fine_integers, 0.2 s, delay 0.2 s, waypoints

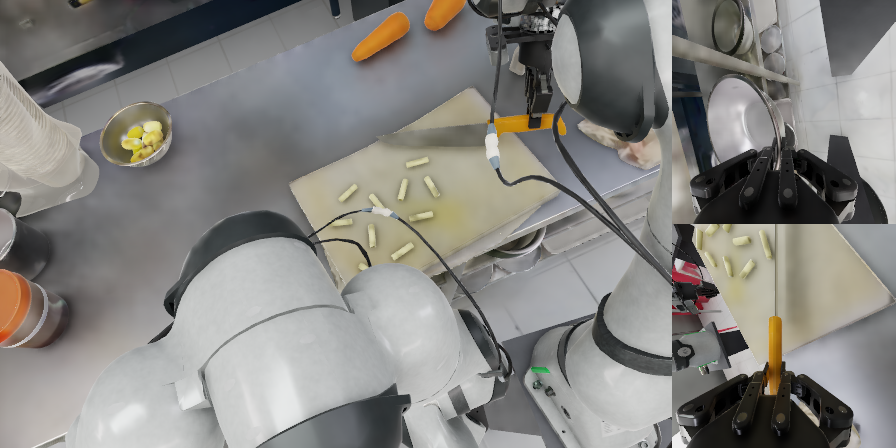R 440 -408 110, -46 10 -88, 82 -34 -47, 21. L 74 -35 -106, 44 0 -90, -90 5 -44, 10. Camera 1 2 886, 42 2 -91, -27 -95 -14
43975,-40790,11008,-22651,-15479,4783,2132,7441,-3496,-10601,-19151,20090,-4449,1000

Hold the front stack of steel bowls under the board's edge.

44199,-40921,10771,-22531,-15551,4601,45,8052,-4054,-9826,-19076,20267,-4687,29
